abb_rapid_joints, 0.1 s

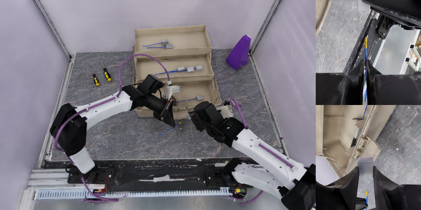R joints 42 55 43 -38 26 96, 233 -144 169, 72 8 -68, -59 -43 -68, 24. L joints -44 98 73 -29 42 -19, 193 -56 169, -16 -79 -59, -56 -41 72, 1. Camera -166 -18 943, 50 3 -86, 2 -100 -2
T_ROB_R: MoveAbsJ [42.4,54.7,43.1,-37.7,26.0,95.5], vmax, fine, tool0;
T_ROB_R: g_MoveTo 24.0;
T_ROB_L: MoveAbsJ [-44.3,97.7,73.3,-29.2,42.5,-19.2], vmax, fine, tool0;
T_ROB_L: g_MoveTo 1.4;

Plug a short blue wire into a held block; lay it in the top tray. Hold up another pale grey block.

T_ROB_R: MoveAbsJ [43.1,55.2,42.7,-35.6,26.8,96.0], vmax, fine, tool0;
T_ROB_R: g_MoveTo 0.0;
T_ROB_L: MoveAbsJ [-44.5,98.9,75.0,-26.6,40.2,-20.8], vmax, fine, tool0;
T_ROB_L: g_MoveTo 0.0;
